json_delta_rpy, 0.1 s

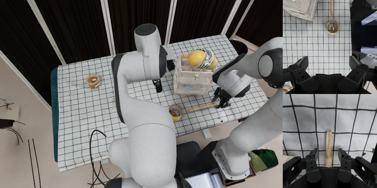R 296 -291 26, -2 24 -97, -100 -7 1, 45. L 289 130 371, 1 -18 -98, -100 -6 0, 85. Camera -188 284 1106, 50 -9 -86, -17 -99 0

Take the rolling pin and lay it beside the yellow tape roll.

{"right": {"position": {"x": 0.7, "y": -4.8, "z": 16.2}, "rotation": {"roll": -0.2, "pitch": 0.1, "yaw": 0.2}, "grip": 1.00}}
